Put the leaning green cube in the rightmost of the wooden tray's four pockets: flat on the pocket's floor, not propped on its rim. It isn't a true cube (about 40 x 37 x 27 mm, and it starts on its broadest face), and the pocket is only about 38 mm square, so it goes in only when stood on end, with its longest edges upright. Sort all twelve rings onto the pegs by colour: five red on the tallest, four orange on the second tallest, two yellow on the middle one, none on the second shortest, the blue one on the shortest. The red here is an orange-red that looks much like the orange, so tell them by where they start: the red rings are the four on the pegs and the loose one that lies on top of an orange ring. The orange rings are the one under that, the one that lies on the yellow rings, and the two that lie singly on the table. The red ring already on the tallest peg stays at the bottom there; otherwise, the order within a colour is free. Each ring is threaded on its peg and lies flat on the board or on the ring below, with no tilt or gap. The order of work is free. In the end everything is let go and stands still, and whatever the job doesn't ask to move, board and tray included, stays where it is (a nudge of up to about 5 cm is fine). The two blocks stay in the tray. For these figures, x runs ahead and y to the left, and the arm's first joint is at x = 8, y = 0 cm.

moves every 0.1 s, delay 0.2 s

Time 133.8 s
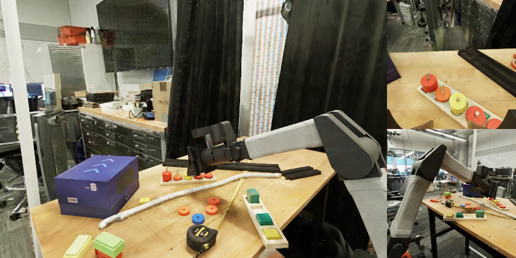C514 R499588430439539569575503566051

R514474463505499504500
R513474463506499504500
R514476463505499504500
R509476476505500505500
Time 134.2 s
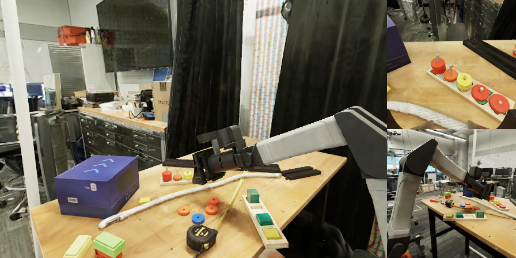C514 R504591418438541567574502567051

R509478477505500505500
R511481474505499504500
R515485465504498503500
R509481475504499504500
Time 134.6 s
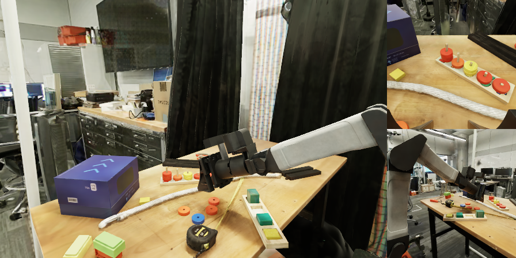C514 R507591409437542565572501569051

R507479479504499504500
R507482481504499504500
R509487478503499503500
R507487481503499503500
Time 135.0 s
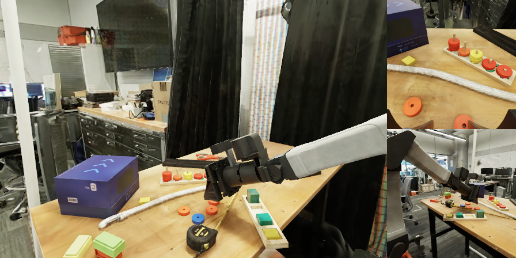C514 R511592399436543563570501571051

R503487487503500503500
R502489491502500502500
R502491493
R501491493
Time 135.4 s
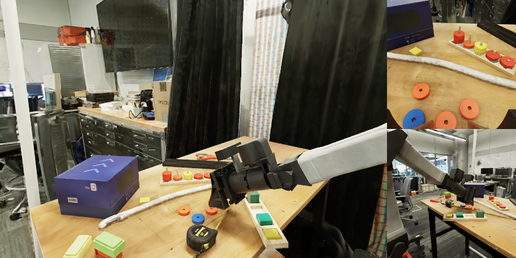C514 R514594392435545561569500573051

R501489495502501502500
R499488498502501503500
R497487501502501503500
R497490502502501502500
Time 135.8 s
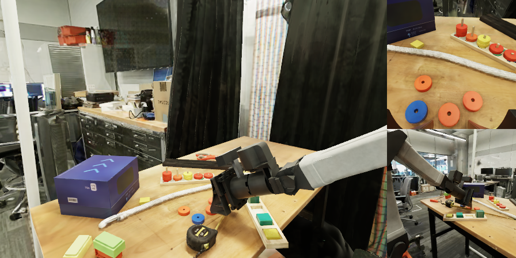C514 R515597390435547560568500573051

R497491502
R497490502
R497490502
R497490502
R497491502
R497490502
R497490502
R497491502
R497491502
R497491502
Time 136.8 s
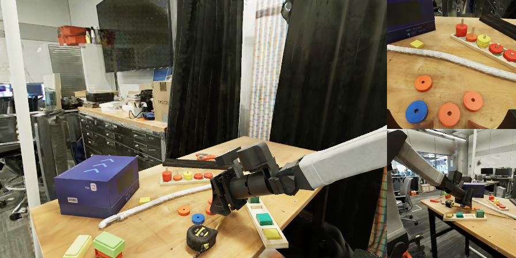C514 R515597390436547561568499573051

R497491502
R497491502
R498493502
R499495501
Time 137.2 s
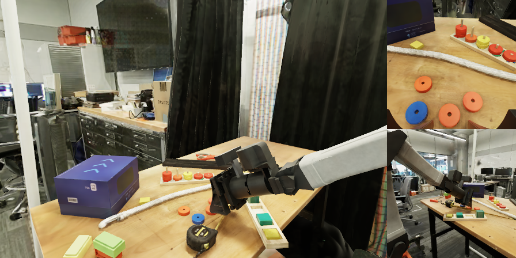C514 R515597390436546561569499573051

R500498500
hold
hold
R496501503499500500500
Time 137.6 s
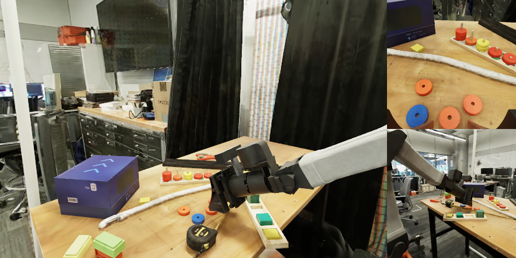C514 R514596390435545562569500573051

R492503506
R492504506
R493512505498500497500
R496518503496500496500
R496520503496500495500
R497519502496500496500
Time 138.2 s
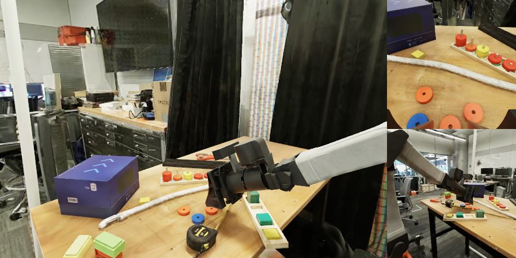C514 R512594392435543562569500572051

R499519501496500495500
R500521500496499495500
R500520500496499495500
R501519499497499495500
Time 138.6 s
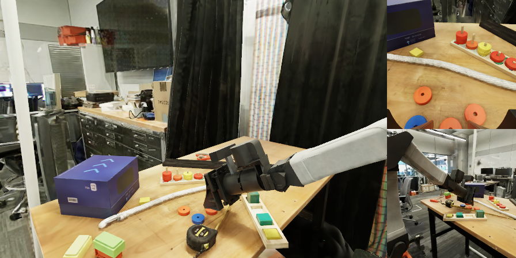C514 R511596393435545562569500572051

R501516499497499496500
R501514499497499496500
R501514499497499496500
R501514499497499496500
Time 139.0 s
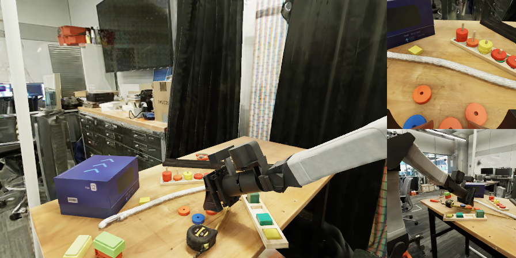C514 R511597393436546561569500572051

R502514499497500497500
R503510498498500497500
R502505499
R502503499
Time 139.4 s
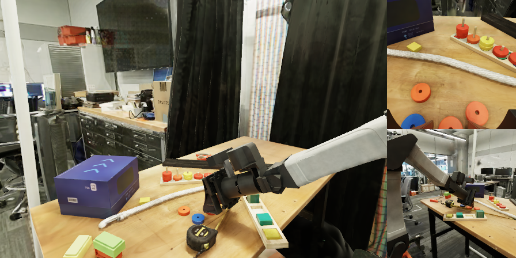C514 R510600393437548560569500572051

R501502500
hold
hold
R500501500500500500469
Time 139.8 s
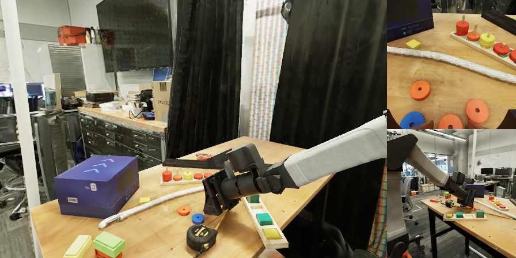C514 R511600393437550560569500572051

R500501500500500500469
R500495500501500501482
R500490500502500502489
R501477500504500505489
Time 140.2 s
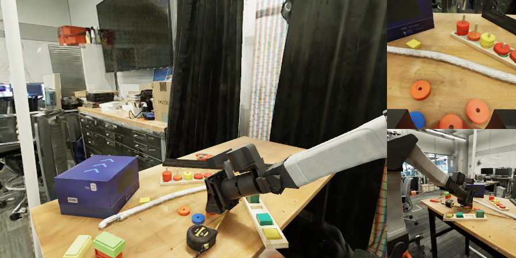C514 R511600393437550560569500572032

R501464500506500507489
R500455503507500509490
R498450506508500510490
R492459516507500508490
R489470525505501505490
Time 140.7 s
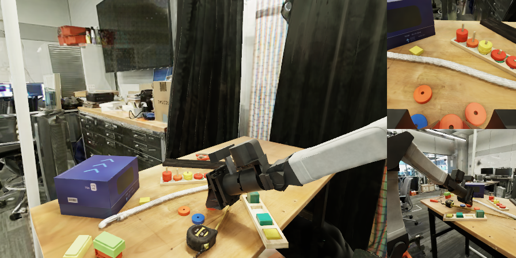C514 R511595393435545561569500572032

R485481535503501502490
R482493539
R484501533
R484501531
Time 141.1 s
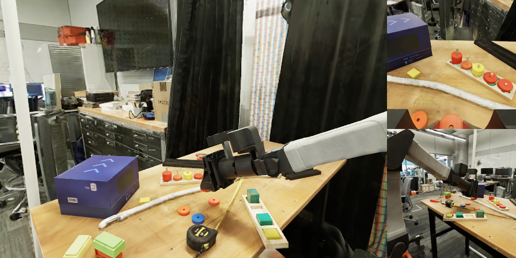C514 R506585402434538565571500571032

R483497532500498498490
R481494536
R481493537
R482496535
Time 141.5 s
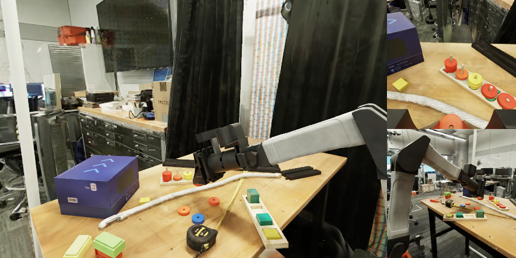C514 R501586414435540565571500571032

R484498531
R489499520
R491500515500498499490
R492499513
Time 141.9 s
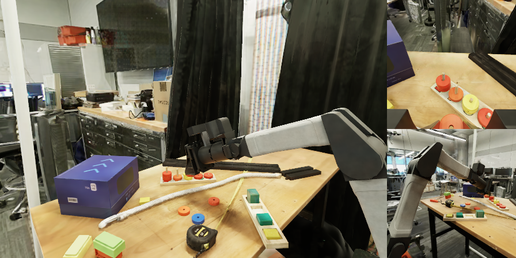C514 R495585426435539565571499571032

R490498514501498501490
R492498513
R494499511
R496499508
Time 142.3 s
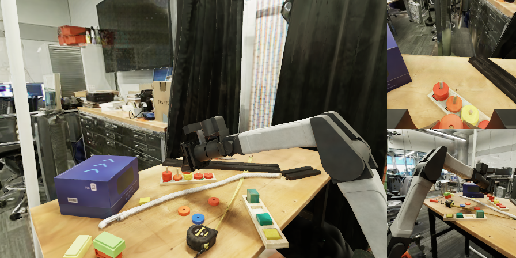C514 R492584430435539565570499571032

R495498507501499501490
R495499507
R494499508502499501490
R494499508
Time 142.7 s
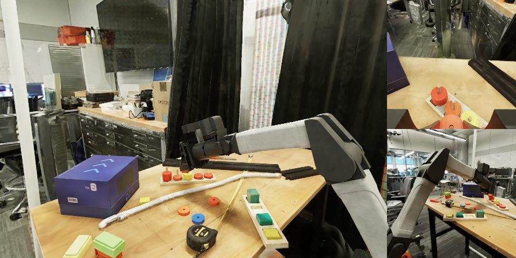C514 R490584433434538565570499571032

R496498506
R497497505
R499496503
R499497502
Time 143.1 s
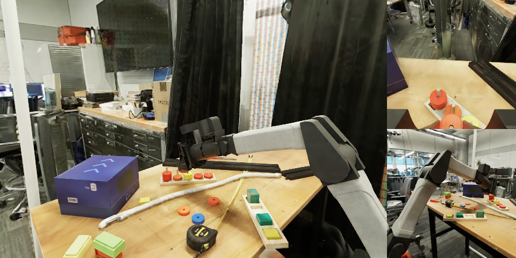C514 R489585434434538565570499572032

R499498502
R499498502
R499498502
hold
hold
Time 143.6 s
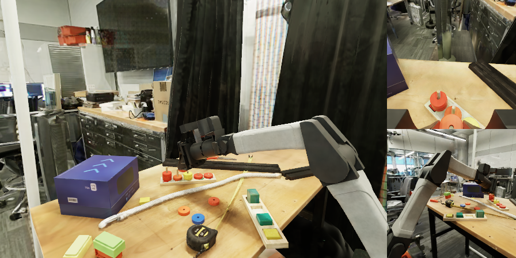C514 R488584435434537565570498572032

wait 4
R499495500501500501490
R498490501502500501490
R496491503
R494492506503500501490
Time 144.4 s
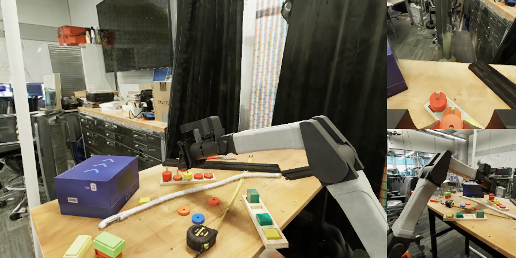C514 R488584435433537565569498572032

R493500507
R492507507
R493513506
R494515505499500499490
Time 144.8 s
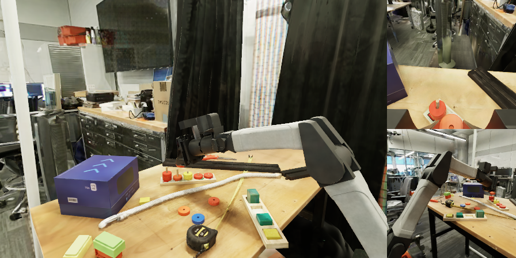C514 R487581437433533566569498572032

R495514504
R495510504499500500490
R494505502497501503490
R494502501495503506490
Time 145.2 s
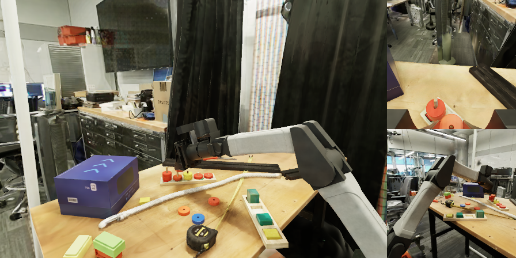C514 R485587439433536565569497572032

R497503502500500500490
R500505505506497493490
R498505502501499498490
R496506498494503505490
